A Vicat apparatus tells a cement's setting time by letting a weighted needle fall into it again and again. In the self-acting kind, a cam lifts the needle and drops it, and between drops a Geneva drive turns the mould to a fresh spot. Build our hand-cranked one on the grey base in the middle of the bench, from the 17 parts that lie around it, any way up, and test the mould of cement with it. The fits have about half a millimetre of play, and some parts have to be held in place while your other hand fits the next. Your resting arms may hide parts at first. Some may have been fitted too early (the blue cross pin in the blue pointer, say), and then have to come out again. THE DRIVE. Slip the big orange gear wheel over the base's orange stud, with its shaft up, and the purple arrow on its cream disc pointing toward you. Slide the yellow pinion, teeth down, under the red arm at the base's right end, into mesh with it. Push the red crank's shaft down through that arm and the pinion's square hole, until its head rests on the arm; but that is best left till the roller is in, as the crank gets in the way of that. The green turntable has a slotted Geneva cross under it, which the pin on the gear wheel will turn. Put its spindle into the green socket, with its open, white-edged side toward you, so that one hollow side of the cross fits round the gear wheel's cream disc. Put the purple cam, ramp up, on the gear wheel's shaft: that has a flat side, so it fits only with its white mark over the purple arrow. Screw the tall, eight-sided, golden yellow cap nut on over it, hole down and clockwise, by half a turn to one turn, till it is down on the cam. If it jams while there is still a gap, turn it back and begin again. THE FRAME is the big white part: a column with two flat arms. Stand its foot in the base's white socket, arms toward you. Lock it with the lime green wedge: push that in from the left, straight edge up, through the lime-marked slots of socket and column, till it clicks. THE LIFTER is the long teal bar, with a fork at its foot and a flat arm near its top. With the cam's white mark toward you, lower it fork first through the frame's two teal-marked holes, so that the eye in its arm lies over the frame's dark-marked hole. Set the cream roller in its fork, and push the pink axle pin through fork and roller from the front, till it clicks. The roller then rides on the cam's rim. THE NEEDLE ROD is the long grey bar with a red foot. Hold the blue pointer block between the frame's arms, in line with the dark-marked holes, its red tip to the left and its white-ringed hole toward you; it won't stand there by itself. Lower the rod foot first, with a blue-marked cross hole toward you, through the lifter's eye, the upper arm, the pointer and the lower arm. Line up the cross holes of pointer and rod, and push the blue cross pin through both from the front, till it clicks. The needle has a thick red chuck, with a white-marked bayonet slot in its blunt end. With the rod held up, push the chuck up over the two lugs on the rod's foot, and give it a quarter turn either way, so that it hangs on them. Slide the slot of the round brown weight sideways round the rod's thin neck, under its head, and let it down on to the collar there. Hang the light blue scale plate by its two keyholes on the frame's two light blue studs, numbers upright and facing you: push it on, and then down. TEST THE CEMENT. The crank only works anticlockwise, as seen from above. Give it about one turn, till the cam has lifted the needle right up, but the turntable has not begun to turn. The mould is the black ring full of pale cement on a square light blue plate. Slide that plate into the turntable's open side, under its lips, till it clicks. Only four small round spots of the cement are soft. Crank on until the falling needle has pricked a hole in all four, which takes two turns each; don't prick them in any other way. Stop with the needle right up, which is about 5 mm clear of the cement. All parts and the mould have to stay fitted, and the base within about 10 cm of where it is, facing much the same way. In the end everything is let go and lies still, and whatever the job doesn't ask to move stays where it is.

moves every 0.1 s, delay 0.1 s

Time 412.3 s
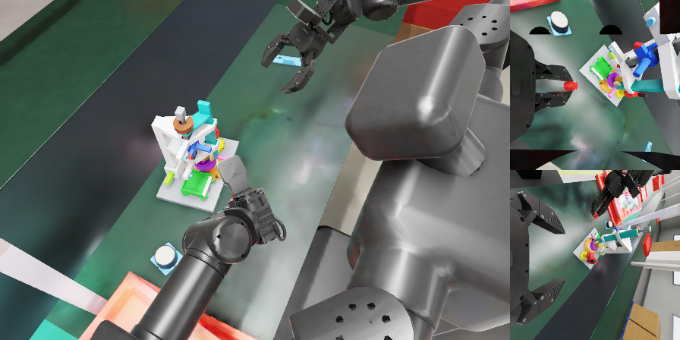C558 R509674429437571468455500589108e630596430 L489702354476585546589500545025e467633245

L490499507514495508490
L490499507514495508490
L489500506514495508490
L489500506514495509490
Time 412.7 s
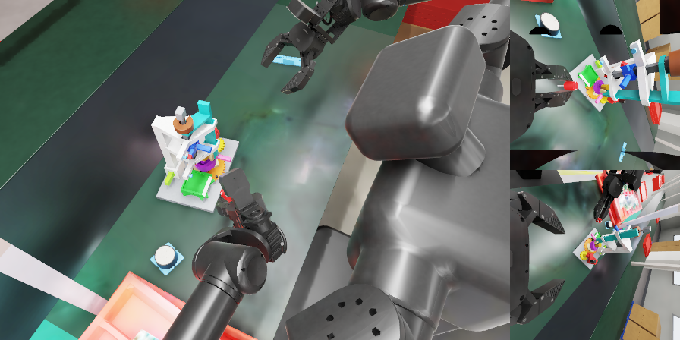C558 R509674429437571468455500589108e630596430 L483699358462571560585502552025e472638240

L488502505513495509490e517521490
L488503506513495508490e518522493
L485502506514494508490
L486501507514495509490
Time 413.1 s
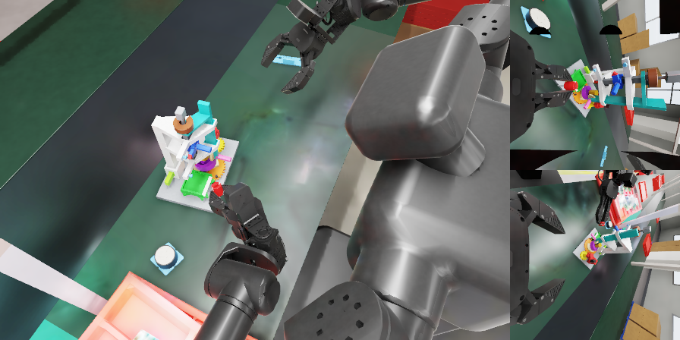C558 R509674429437571468455500589108e630596430 L476697362447547570580502560025e478646237

L487502507513495509490
L487503509511493508490
L487504510510491507490
L489504512507490505490
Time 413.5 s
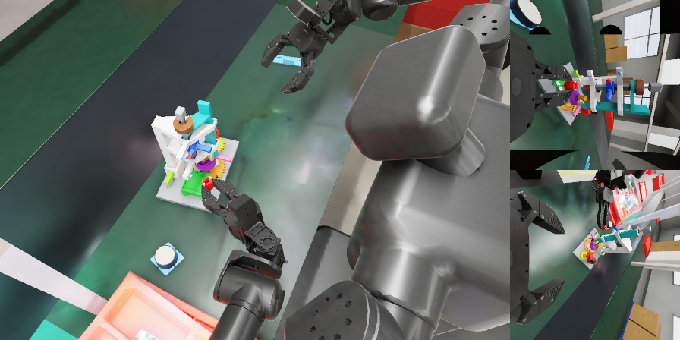C558 R509674429437571468455500589108e630596430 L470695365435526571574500567025e484654241

L491506511503489502490
L493502510502490501490
L495502509502492501490
L496502507501493501490e514513512
